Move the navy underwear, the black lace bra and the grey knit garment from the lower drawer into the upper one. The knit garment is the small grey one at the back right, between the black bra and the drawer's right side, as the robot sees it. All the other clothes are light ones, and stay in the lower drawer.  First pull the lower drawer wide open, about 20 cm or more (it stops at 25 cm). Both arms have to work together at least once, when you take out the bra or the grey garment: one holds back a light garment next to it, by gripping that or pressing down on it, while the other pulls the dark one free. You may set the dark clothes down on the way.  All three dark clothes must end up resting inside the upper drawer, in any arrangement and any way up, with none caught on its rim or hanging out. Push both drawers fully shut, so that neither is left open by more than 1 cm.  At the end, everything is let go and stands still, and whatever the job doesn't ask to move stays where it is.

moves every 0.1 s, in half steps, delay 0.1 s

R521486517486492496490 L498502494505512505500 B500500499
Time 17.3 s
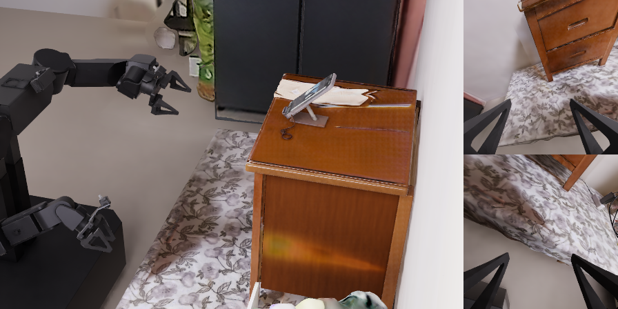C533 R413859675576562481507463407099e307862669 L464791770590534474463531412099e424795854

R546470530473484491489 L496502487512524511500
R561462547469478488483 L499488496513526509500
R563462544469480488489 L503480495512526507500e480456533
R561470547470480490484 L510482499512522505493e483456528
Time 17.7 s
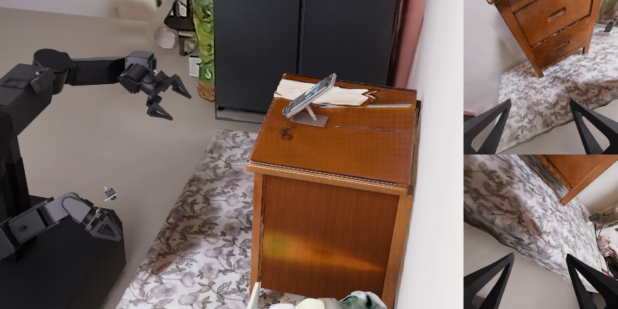C533 R420854679581554477513445417080e314863667 L462794766579546460443534425099e422792857

R562468549470480490490 L512486499514522506493
R561468547470480490484 L510494497514522511494
R561468547470480490490 L512488497513522509500
R561470545468482491483 L514484498513522509500
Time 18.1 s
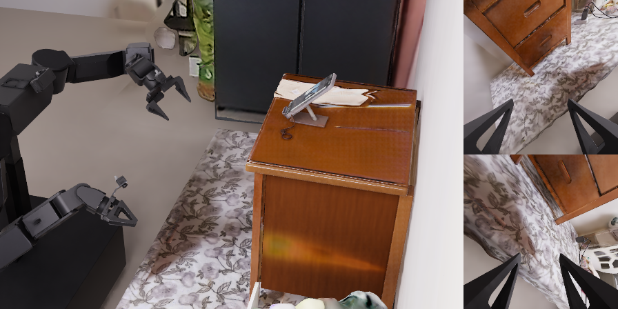C533 R431847687588542477518427434058e327862665 L460794763565557450425537444091e419786861

R561468545468480491489 L515486496511522509500
R560470547469480492484 L517488495511520509495
R560466543468482491490 L515490494514522511495
R561468545468480491484 L514490492514522511495
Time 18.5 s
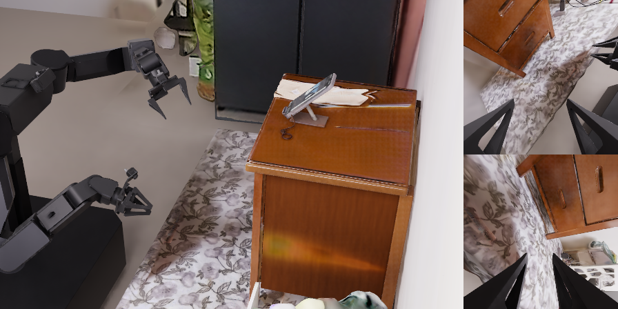C533 R442841695593531481520413456036e340858662 L459794761549568445413535465087e419782861

R561468545468480491490 L514490483512524511500
R560468543468482491483 L511496482514524513500e521466473
R558470542468482491489 L514494483514522513500e521460471
R537482529480488495495 L514492492508512506500
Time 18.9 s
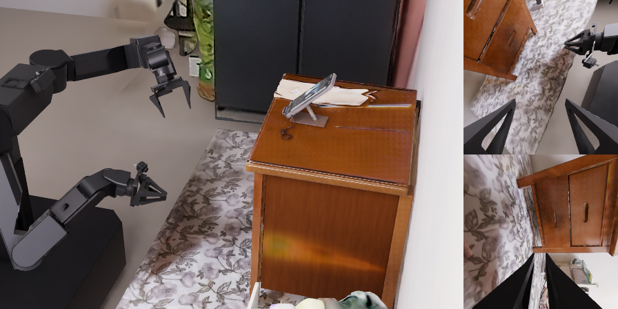C533 R453834704597521488518404480013e354853660 L459794759531577444405529488084e422778858

R532486524482492497490 L514496490506508505495
R534484525482490495490 L505502490509514508495
R537480529481488493500 L506496484509514508500e514466475
R528480517486494494500 L511492488506508505500e510462483
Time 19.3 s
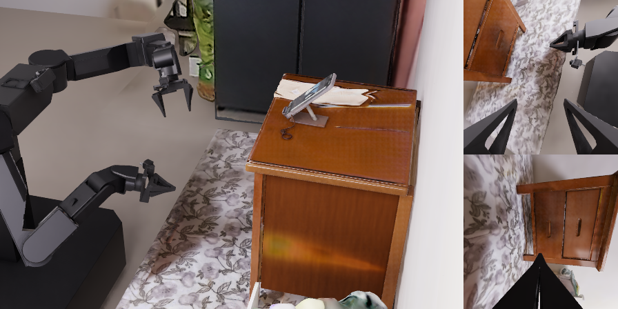C533 R460831708598516493516401494000e361848658 L459795757520582447403525501079e425774854

R514494511493498498500 L508494491510514505500
R506498507 L504498484514524511500
R506498505 L508498477514526513494
R506498505 L510494478514524513494e521444444
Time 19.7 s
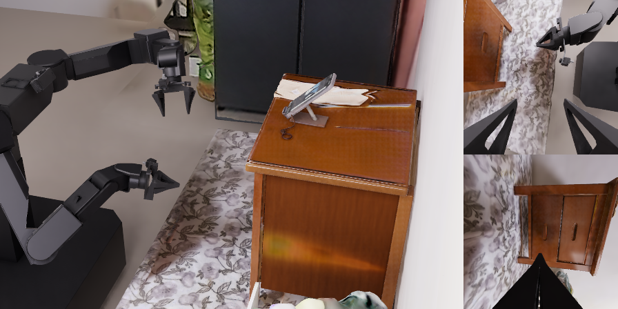C533 R462830710599514494514401498000e365846658 L458795756507587452403518519078e427768849

R506498505 L512496484515522510495e517434443
R504496505 L515494487519522509500
R502496501 L513498486510512507500
L514504483510512505500
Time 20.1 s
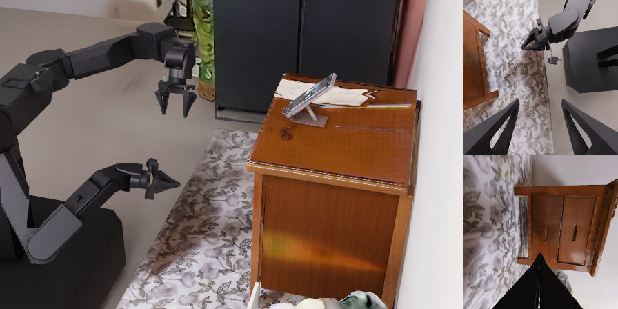C533 R462830710599514494514401499000e365846658 L457794754491591460408508538072e431760840

L505500488513522509500e507442438
L510496485510510505500e500436448
L517492493509498495500
L508496500
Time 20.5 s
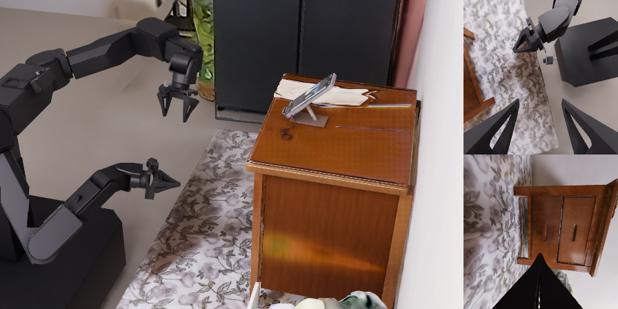C533 R462829710599514494514401499000e365846658 L457795751482593468413500550072e432752830

L507502504
L507502502
L507502502
L505500503
hold
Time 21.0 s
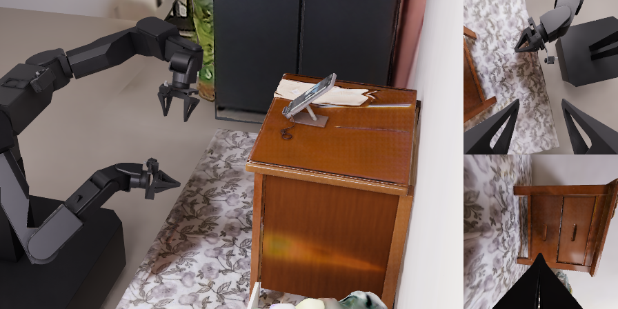C533 R462829710599514494514401499000e365846658 L458795750483593468413500549072e432751829

hold
Le491472492
Le483444484
L506494505e478428475
L501492498e476428467
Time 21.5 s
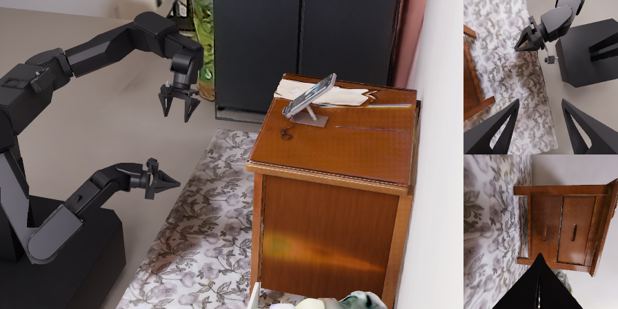C533 R462829710599514494514401499000e365846658 L458795751482593467412500548072e430746828

L497504497e475428457
L499502504e470424453
L505496509e465422452
L507494510e462424447
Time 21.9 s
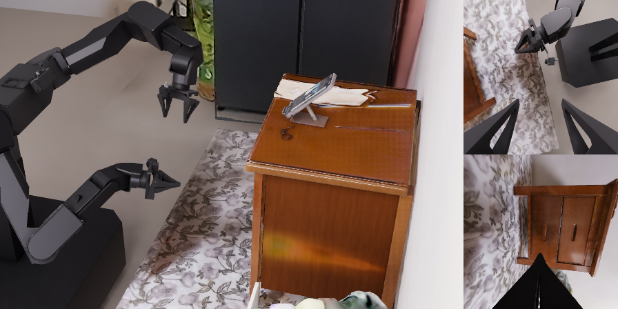C533 R462829710599514494514401499000e365846658 L458795750483593468413500549072e427736822

L502498506e461426438
L500498506e472440452
L500494506e479448462
L502492506e490462478
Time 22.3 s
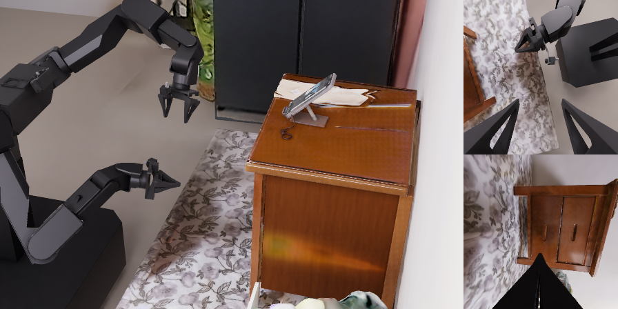C533 R462829710599514494514401499000e365846658 L458795750483593469412500548072e423728816

Re488484501 L501498504e499472490
Re485480500 L502502506e503472489
R496502501500500506500e486474502 L489490499498500507500e504466491
R494492502e487468499 L487490499498502507500e505464490
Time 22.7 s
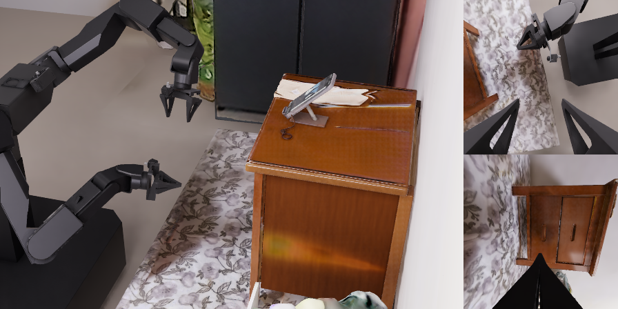C533 R463830711599512494512401499000e365846659 L460795751486594468412503547072e422725815

R496484499e487466499 L485494500500502506500e505464490
R498486499e487466499 L482494501500502508500e505466490
R495490497e485468500 L482494501500504508500e505466490
R497486497e487466499 L490492503e507468494
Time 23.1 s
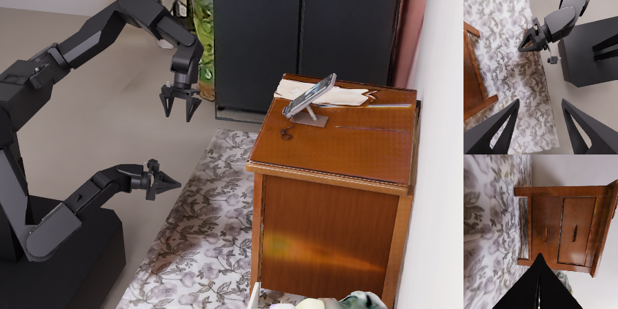C533 R463831711599514495514401499000e363844659 L459795751485593468412502547072e423723815

R498484499e489466499 L491486498e507468494
R499482498e489466499 L496482499e505466494
R500480500e492466500 L499482498e507468496
R500482500e490466501 L499484498e507470496
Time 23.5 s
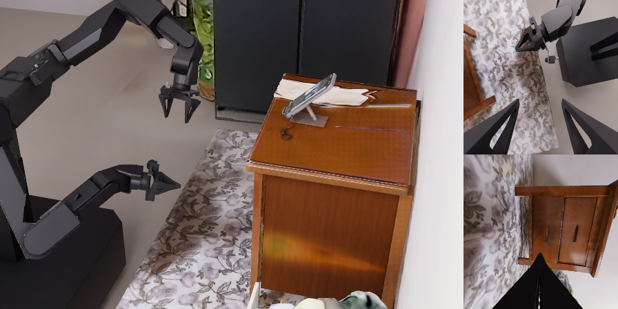C533 R463831711599514494514401499000e362841659 L458796751483593468412500548072e424721814

R500482500e492466500 L498482499e508470498
R499484498e492466500 L498478499e506468498
R500480500e492464500 L499480498e506468498
R500480500e492466500 L500482500e508470498
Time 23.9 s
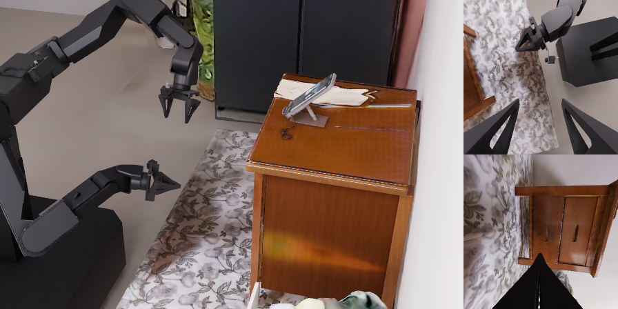C533 R463831711599514494514401499000e361839659 L458796751483593468412500548072e425719814

R500482500e492466502 L498482501e508470500
R500480500e492466502 L501480502e506470500
R500482500e492466502 L501482502e506470500
R501480502e492466502 L502482501e506470500
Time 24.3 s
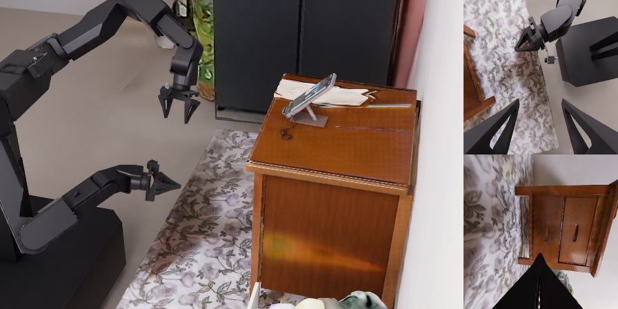C533 R463831711599514494514401499000e360837660 L458796751483593468412500548072e425718814

R500482500e492466502 L501482502e506470500
R499480502e492464502 L501480502e506470500
R499482502e492464502 L501480502e506470500
R500480500e494464502 L500482500e506470500
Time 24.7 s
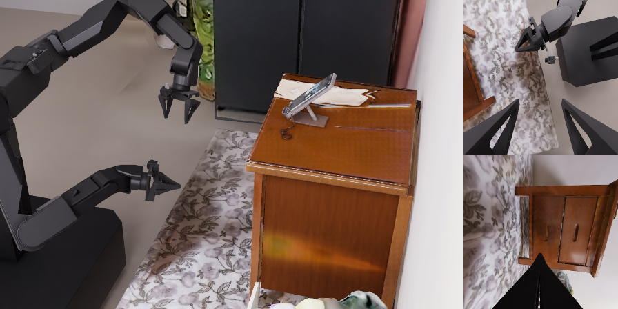C533 R462831711599514494514401499000e359835660 L458797751483593469412500548072e426716814

R500480500e494464502 L500480500e506470500
R500480500e494464502 L501480502e506470500
R499482502e493466504 L501480502e506470500
R500482500e493466504 L501480502e506470500
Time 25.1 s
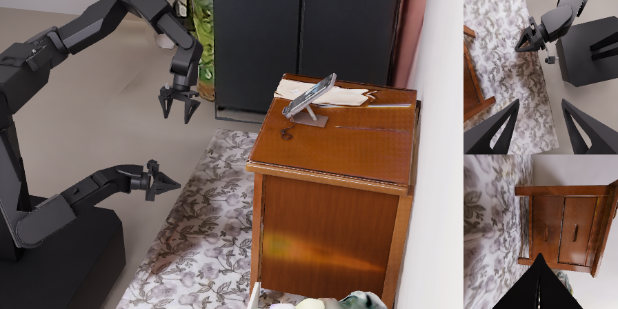C533 R462831711599514494514401499000e358832660 L458797750483593469413500548072e427714813

R500480500e495466504 L501482502e506470500
R500478500e495464504 L501482502e506472500
R501480502e495464504 L501482502e506470500
R501482502e495466504 L500480500e506470498
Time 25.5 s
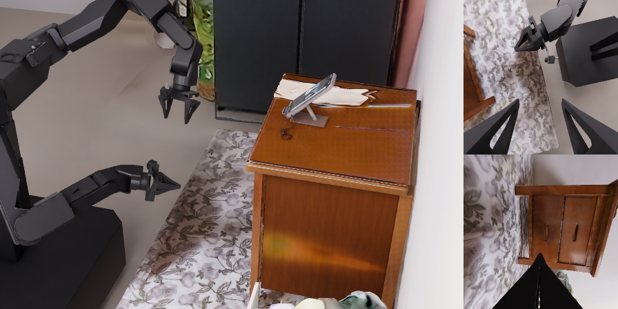C533 R462831710599514494514401499000e357830661 L458797751483593469412500548072e428713813

R500482500e495464504 L500480500e506470498
R501478502e495466504 L500480500e506470498
R499480502e495466506 L500482500e508472498
R501480504e495466506 L500482500e506472498
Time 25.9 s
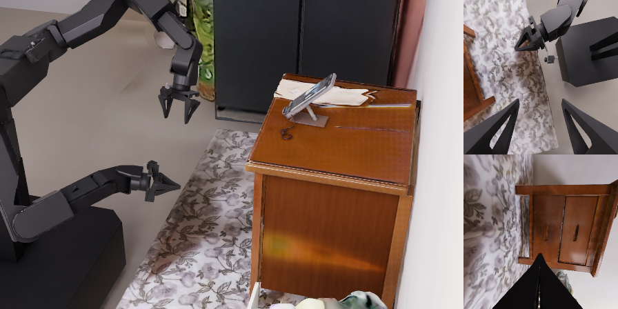C533 R462831710599514494514401499000e357828661 L458796751483593469412500548072e429711813

R501480504e497466505 L500480500e506472498
R501482502e497464505 L500480500e506470498
R500482500e495466504 L502482499e506472498
R498484501e495466504 L500484500e508474498
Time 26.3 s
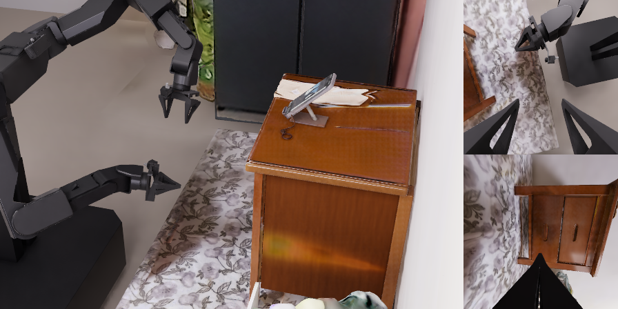C533 R463831710599514494514401499000e356825662 L458796751483593469412500548072e430710813

R498482501e495466506 L500482500e506472498
R501480502e495466506 L499480498e506472498
R500482500e497466505 L500480500e506472498
R500480500e497466503 L499482498e506474498
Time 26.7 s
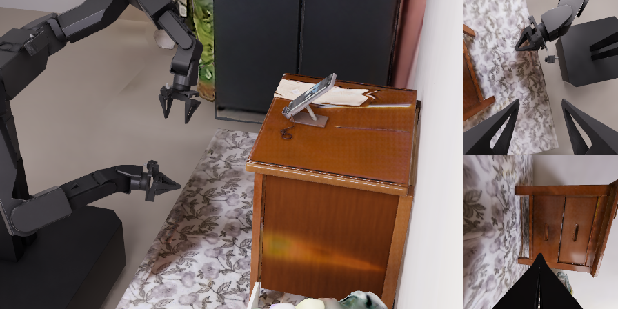C533 R462831710599514494514401499000e355823662 L458796751483593469412500548072e431708813

R500482500e497468503 L499482498e506474498
R500484500e497470503 L498484501e506476498
R500486500e495470506 L500484500e506476498
R500486500e495472506 L500484500e506476498
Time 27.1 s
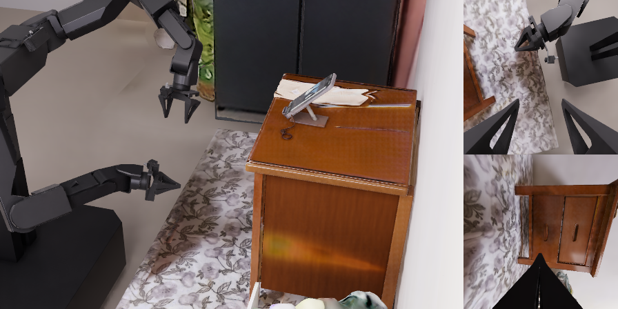C533 R463831710599514494514401499000e355820663 L458796751483593469412500548072e432707812

R499488498e497476503 L500486500e504480499
R500486500e498480501 L500486500e502482499
R500486500 L504488499
R500488500 L503492497
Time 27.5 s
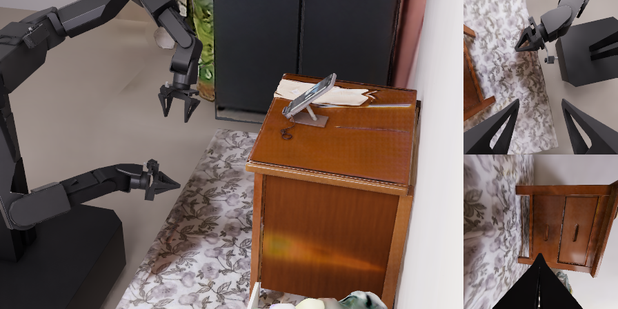C533 R462831710599515494515401500000e355819663 L458795751482593469412500548072e432706812

R500488500 L503492497
R501488502 L503492497
R501488502 L503494497
R501490502 L503494497
R502490499 L502494499
R502494499 L502494499
R501494498 L502494499
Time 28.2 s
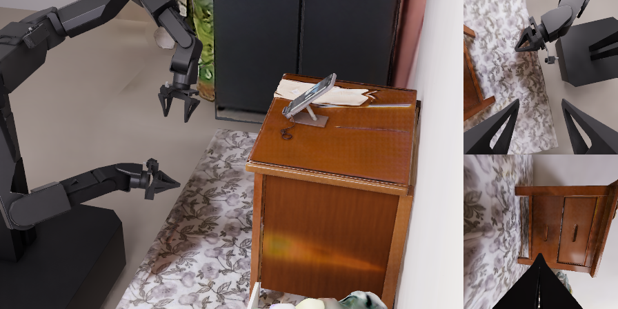C533 R462830711599515494515401499000e355819663 L458795751482593469412499548072e432705812

R501496498 L502494499
R501496498 L502494499
R501496498 L502494499
L502494499
L502496499
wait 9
B505498500
B510497501
B514495501
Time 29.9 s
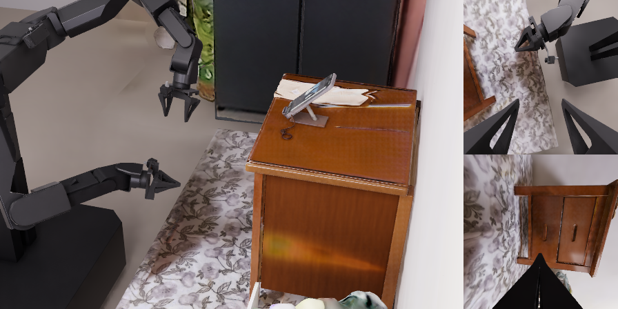C533 R463830711599514494514401500000e356818663 L458795751482593469412500548072e432705812

B518494501
B519493502
B519493502
B519493502
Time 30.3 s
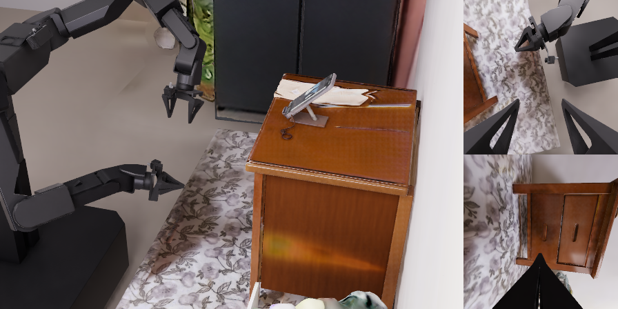C533 R466830708599514494514401500000e359818661 L461795748482593469412500548072e435705810

B519493501
B519493501
B519494501
B519494502
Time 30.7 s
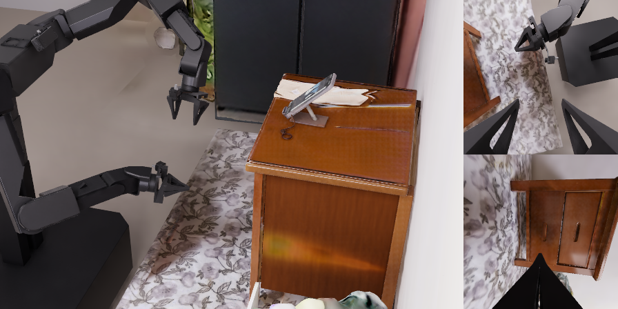C533 R470830706599514494514401500000e363818658 L465795746482593469412500548072e439705807

B519494502
B519493502
B519493502
B519493502
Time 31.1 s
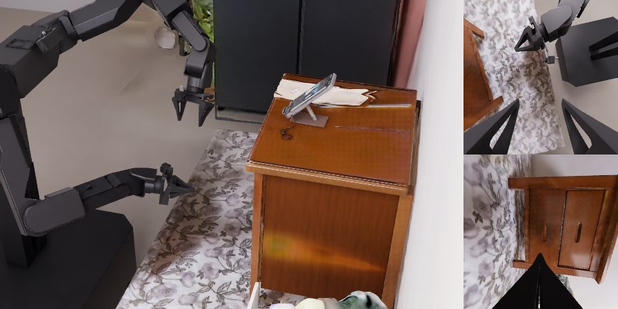C533 R474830704599514495514401500000e367818656 L469795744483593469412500548072e443705805

B519493502
B519493502
B519493501
B519493501
